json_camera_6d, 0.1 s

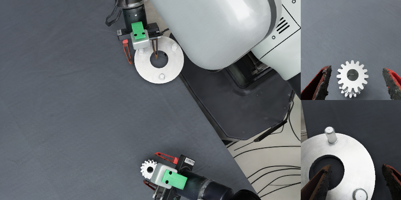R -21 -121 1012, 17 86 48, -98 21 -2, 60. L 9 162 871, -75 -23 63, 39 -91 13, 59. Camera 1012, 0 -16 -99
{"right": {"position": [-0.021, -0.121, 1.012], "rotation": [0.119, 0.471, -0.874, -0.978, 0.206, -0.023], "gripper": 0.060}, "left": {"position": [0.009, 0.162, 0.871], "rotation": [-0.538, -0.345, -0.769, 0.394, -0.910, 0.132], "gripper": 0.059}}

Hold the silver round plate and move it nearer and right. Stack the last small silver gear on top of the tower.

{"right": {"position": [-0.030, -0.157, 0.975], "rotation": [0.126, 0.468, -0.875, -0.978, 0.205, -0.032], "gripper": 0.061}, "left": {"position": [0.037, 0.170, 0.831], "rotation": [-0.543, -0.349, -0.764, 0.383, -0.912, 0.145], "gripper": 0.060}}
